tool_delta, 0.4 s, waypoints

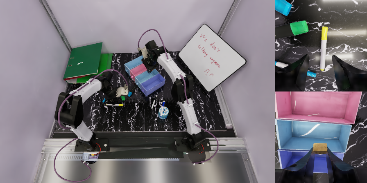R 47 832 678, -30 88 36, 77 0 64, 20. L -193 891 475, 43 91 0, -1 1 -100, 45. Camera 955, -4 85 52, 100 4 0

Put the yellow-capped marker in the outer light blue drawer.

R505515512496502511480 L503504504496500503499
